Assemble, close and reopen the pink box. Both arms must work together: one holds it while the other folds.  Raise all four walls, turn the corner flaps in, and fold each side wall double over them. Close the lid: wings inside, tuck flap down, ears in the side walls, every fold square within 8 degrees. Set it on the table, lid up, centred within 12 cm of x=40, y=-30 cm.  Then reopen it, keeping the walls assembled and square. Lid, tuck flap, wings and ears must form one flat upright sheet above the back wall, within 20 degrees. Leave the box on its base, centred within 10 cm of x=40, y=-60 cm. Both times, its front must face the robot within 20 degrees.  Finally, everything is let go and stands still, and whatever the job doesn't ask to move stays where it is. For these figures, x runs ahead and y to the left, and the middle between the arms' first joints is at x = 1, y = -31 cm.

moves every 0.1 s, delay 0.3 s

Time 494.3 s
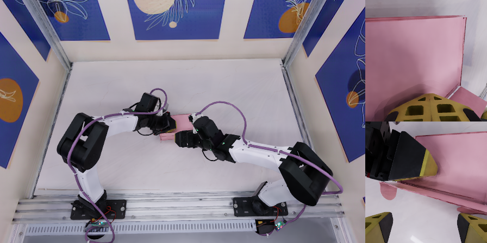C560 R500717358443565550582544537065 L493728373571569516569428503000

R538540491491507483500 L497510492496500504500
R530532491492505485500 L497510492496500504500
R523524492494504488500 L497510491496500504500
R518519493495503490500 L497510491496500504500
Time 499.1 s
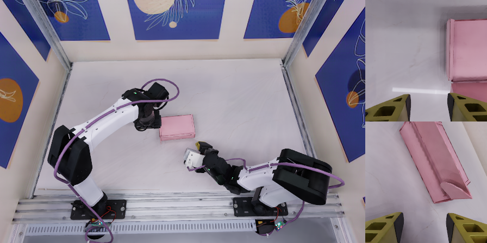C560 R512727348452543576535430562043 L465710365494596526599503510038

R486478505523484495500 L503463509512499496500
R487479505523484495500 L503467507510499496500
R487477505523483495500 L501478505507499497500
R488478504523483495500 L500491502503499499500
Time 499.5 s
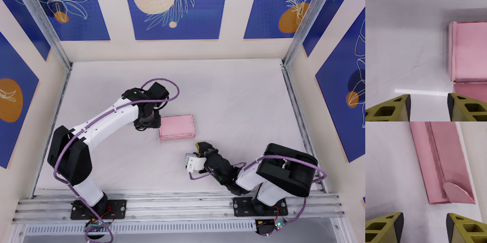C560 R512730349448540576517418554043 L465707366493595529599504510038

R488479503523483494500
R488479501518487498500 L501503500
R489480500513491501500 L501503500
R491480499508494504500 L501503500
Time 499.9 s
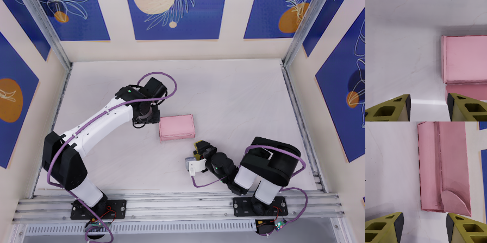C560 R512730351441534574499409541043 L466700368496593537599500510038

R493483500506497505500 L501503500
R495486500504498505500 L501503500
R495486500503498506500 L501503500
R496489500502499505500 L500503500
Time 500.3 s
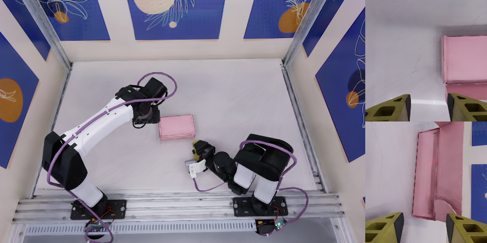C560 R510728351437530571491405531043 L466700367496593537599500510038

R498492500501499503500 L500503500
R499495500 L500503499
R500497500 L500503499
R500497501 L500503499
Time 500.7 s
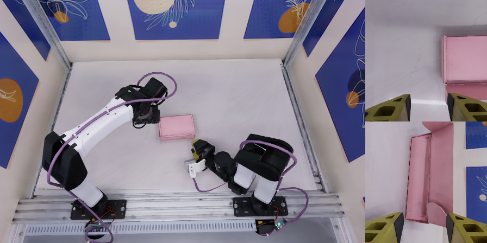C560 R509726351435526571494404529043 L466700367496593537599500511038

R500498501 L500503499
L500503499
L500503499
R501503500 L500502499
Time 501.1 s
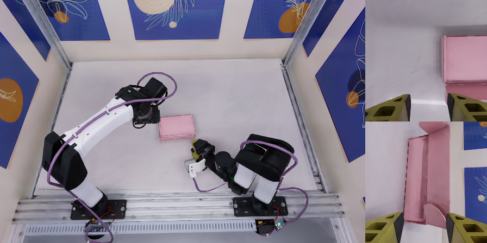C560 R509725351434525571494404528043 L466700367496593537599500511038

R500503500 L500502499
R501503500 L500502499
R500503500 L500502500
R500503500
R500503500
R500502500
hold
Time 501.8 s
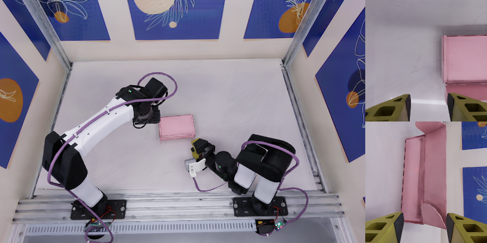C560 R509724351434524571495404528043 L466700367496593537599501511038

hold
hold
hold
hold
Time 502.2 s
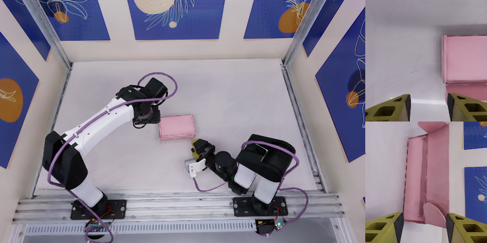C560 R509725351434525571494404529043 L466700367495593536599501511038

R498494500494501500495
R497489499487501499495
R495484499482501499495
R495494498476500495500
R499513495470500489500
R501520493468499487500
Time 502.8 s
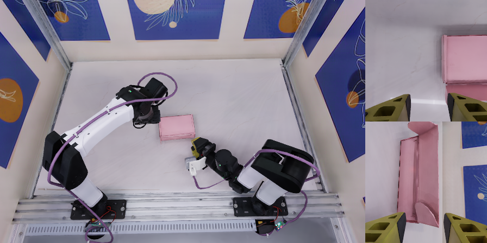C560 R508718351433524571499405531038 L466700367495593536599501511038

R502520494468499488500
R503516498469499490500
R502513500470499492495
R501508500472499494495
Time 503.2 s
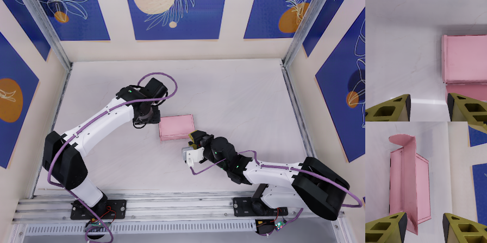C560 R506712352434539565499414550036 L466700367495593536599501511038

R498508498472498495500
R498508498472498495500
R497511499474498495500
R497513499478498496500
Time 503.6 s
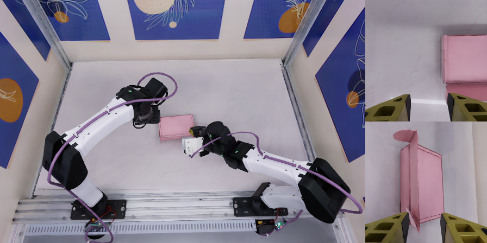C560 R506711355437557554496429570032 L466700367495593536599501511038

R497516498481497496500
R498513496487497497500
R496509498489498498500
R495506501490498499500
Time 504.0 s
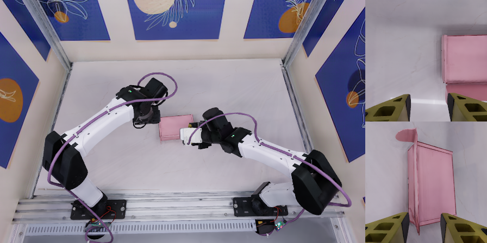C560 R506712357440569541495446584032 L466700367495593536599501511038

R494506505489498499500
R495506505489499499500
R496505501491498499500
R496504498494498499500
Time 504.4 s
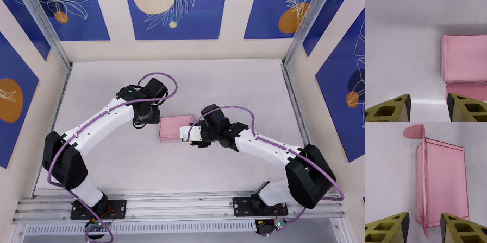C560 R506714358441573533494454589032 L466700367495593536599501511038

R497504497495498499500
R497504498496498499500
R497503499497498500500
R497502499497498500500
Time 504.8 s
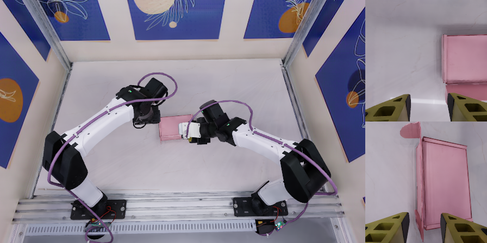C560 R505715359441575530494459591032 L466700367496593536599501511038

R498502499
hold
hold
hold
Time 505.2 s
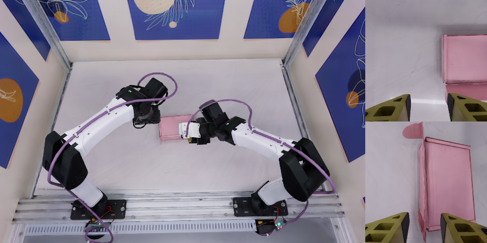C560 R505716359441576527493462592032 L466700367496593536599501511038

hold
hold
hold
R495506503501499499495
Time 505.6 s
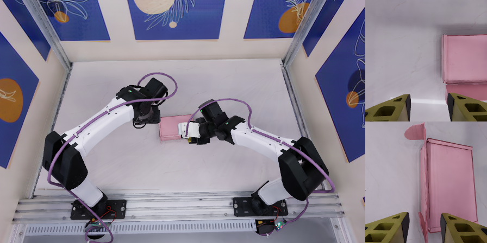C560 R505716358441576526492463593032 L466700367496593536599501511038

R490512506501499499495
R487515507
R485512509503499501500
R484505510505499503500
R485499509505499503500
R486497509505499503500
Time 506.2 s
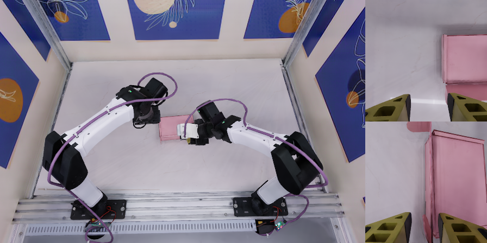C560 R504721359443579523491467594028 L466700367496593536599501511038

R486497508505499503500
R486499507505499503500
R487501506505499503500
R487501506504499503500
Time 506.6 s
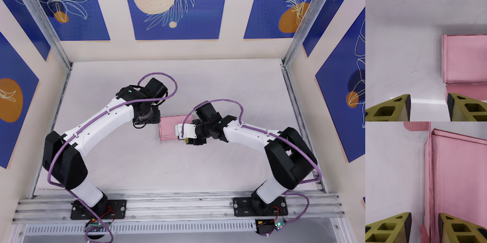C560 R502724360443579522491467594028 L466700367496593536599501511038

R488500506504499503500
R489498505504499503495
R490495504504499503495
R490494504505499503494
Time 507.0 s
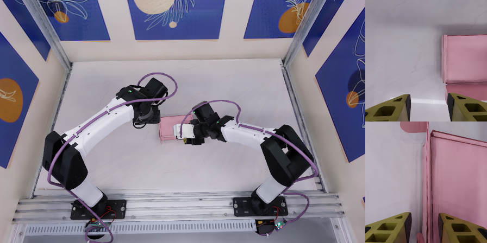C560 R500726361443579522490467594028 L466700367496593536599501511038

R490494503504499503494
R491495503504499503494
R493496503503500502500
R496498503
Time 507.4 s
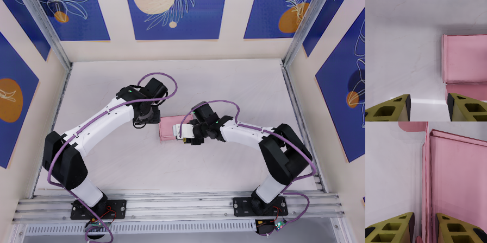C560 R500726362442578522490466594020 L466700367496593536599501511038

R499499502
hold
hold
R502501500500501499495
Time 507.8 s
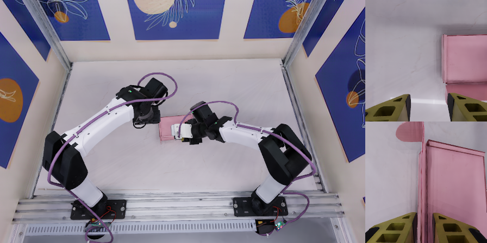C560 R497725362440576524490463592016 L466700367496593536599501511038

R502501500500501499495
R502501500500501499495
R501501500500501499495
hold
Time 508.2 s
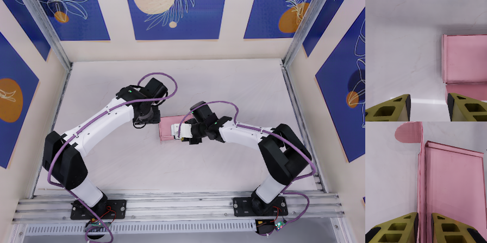C560 R497725362440576524490463592013 L466700367496593536599501511038

hold
hold
hold
hold
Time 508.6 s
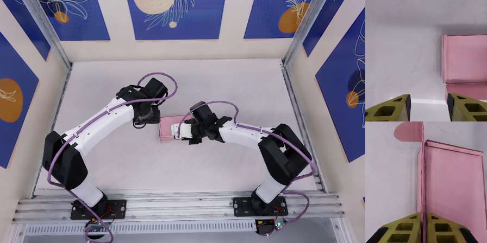C560 R497725362440576525490463592005 L466700367496593536599501511038

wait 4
R501500500500500500495
R501500499500500500495
hold
hold
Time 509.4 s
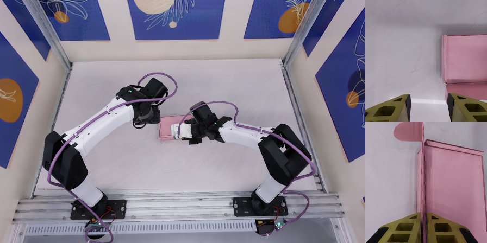C560 R497725363441577525490463592003 L466700367496593536599501511038

hold
R501495499507500501507
R501490499514500501500
R501486498522500502500
R501483500527499503500
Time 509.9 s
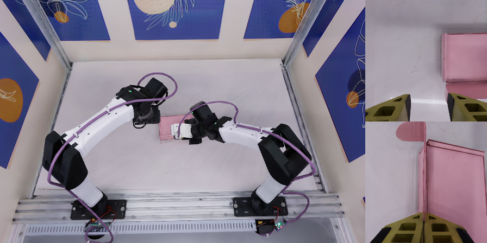C560 R497725363441577525491462592001 L466700367496593536599501511038

R500479505529499504500
R499476511530500505500
R498472513530500505500
R498471514529500505500
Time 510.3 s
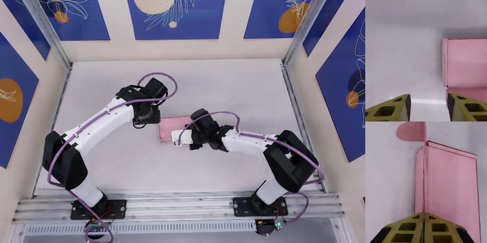C560 R498724359441572536490449586001 L466700367496593536599501511038

R497469515526500505500
R498467516522501505500
R498466517515501504500
R499466517508500503500
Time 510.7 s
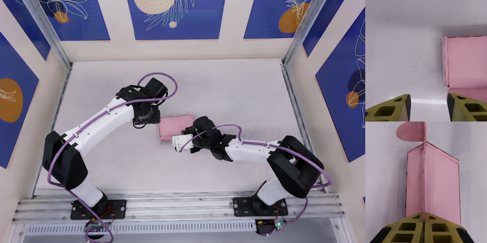C560 R498721361439562549490432572001 L466700367496593536599501511038

R498466519499500502500
R498464521491500501500
R499475513491499500500
R501492501491498499500
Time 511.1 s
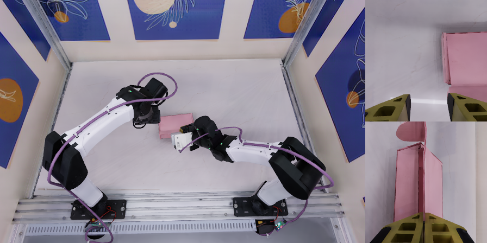C560 R497716364438555555491425565001 L466700367496593536599501511038

R503508492492497498500
R503509493494498498500
R502504496496499499500
R502503497497499500500
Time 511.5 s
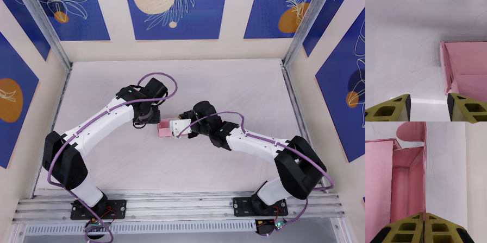C560 R496706370438556554493427568001 L466700367496593536599501511038

R502501499
hold
R501498501
R500498501
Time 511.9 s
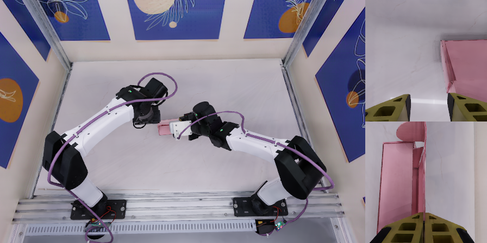C560 R496708368438559551491430571001 L466700367496593536599501511038

R500497502
R500497502
R500497502
R499497501
R499497501
R499497501
R499497501 L499502501497500494495
R499497501 L498505503494501487495
R499498501 L498507504492501482492
L500504508493501478493
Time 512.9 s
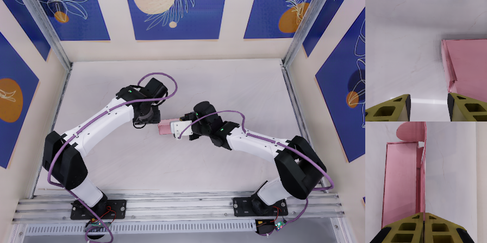C560 R497709368438560550491431572001 L466700367496593536599500511037

L507499509495502476492
L510496510496503474493
L511496510496503474492
L510496510496503473492
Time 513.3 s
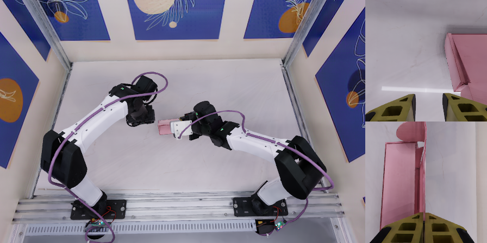C560 R497708368438560550491431572001 L462705367506597525598490514027

L511497510496503473492
L511499510496504473493
L516503511495504473494
L521507511495504473500
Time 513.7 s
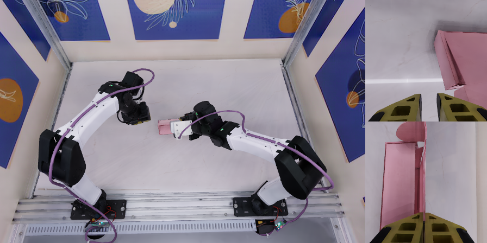C560 R497708368438560550491431572001 L461707369527595517594470518016

L524507512495504473500
L525506512495503473500
L523504514497502474500
L521502513498502476500
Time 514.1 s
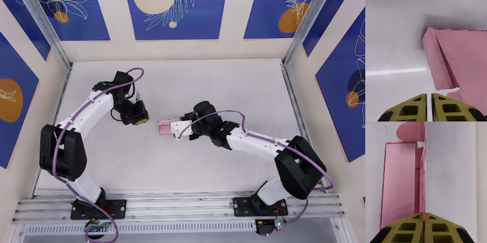C560 R497708368438560550491431572001 L463710370547588508585452523007

L518499511498502478500
L514495510500501483500
L512495509501501485495
L511495508500500486495
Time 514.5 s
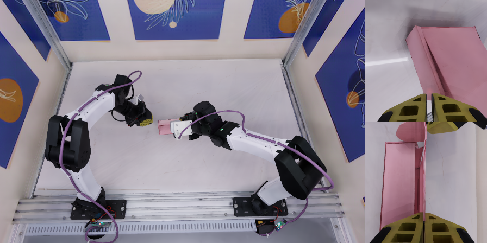C560 R497708368438560550491431572001 L468715372563577501574439527007

L510498509499500485500
L510500509498500485500
L509499508498500486500
L507496507500500489500
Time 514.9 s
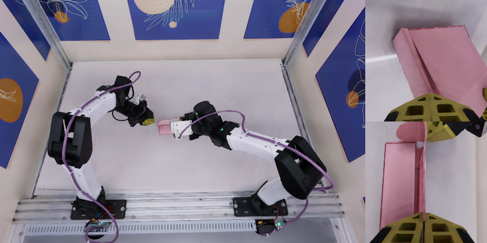C560 R497708368437560550491431572001 L471715373571570499568432527000

L505494506501499491500
L504493505501499493500
L503494505501499494500
L502493505501499494500
